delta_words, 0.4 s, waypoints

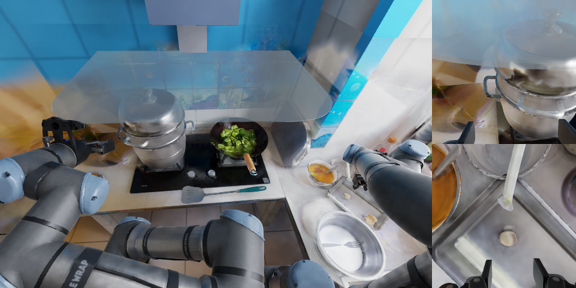R 710 781 461, 1 100 8, 99 0 -13, 47. L -381 468 438, -2 54 84, 100 2 2, 88. Camera 1109, 2 73 68, 100 -3 0

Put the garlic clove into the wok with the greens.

R down 98 away 11 tipnear 2 open 1
